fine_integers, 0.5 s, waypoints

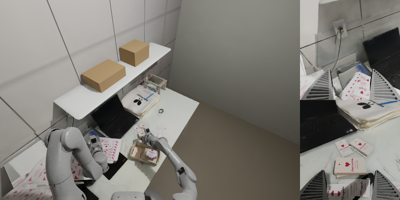R 664 -49 59, 61 26 -75, 38 -92 -1, 118. L 469 353 328, 70 52 -49, 49 -85 -20, 99. Camera -63 -61 1311, 70 -3 -72, -1 -100 3
66412,-4918,5925,-27551,-5470,-10453,11797,46860,35292,32799,-23464,-4882,-12634,9913

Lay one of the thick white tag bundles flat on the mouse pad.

67965,-4402,3738,-27533,-5421,-10525,11750,46853,35301,32826,-23465,-4869,-12637,9930
